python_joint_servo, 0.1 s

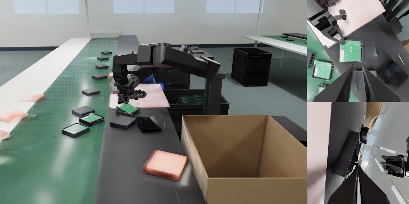R joints -70 18 96 -67 32 -20 -43, 480 92 51, -17 96 -21, -26 16 95, 2. L joints 112 -31 -119 70 16 -81 33, 468 199 148, -23 -35 -91, -84 55 0, 24. Camera 475 1723 650, -10 -93 -34, -99 10 0
right.servo_j([-1.228, 0.317, 1.680, -1.166, 0.554, -0.344, -0.756])
right.gripper.move(0.002)
left.servo_j([1.952, -0.549, -2.070, 1.227, 0.271, -1.420, 0.569])
left.gripper.move(0.024)

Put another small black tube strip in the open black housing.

right.servo_j([-1.226, 0.317, 1.686, -1.187, 0.558, -0.337, -0.744])
right.gripper.move(0.000)
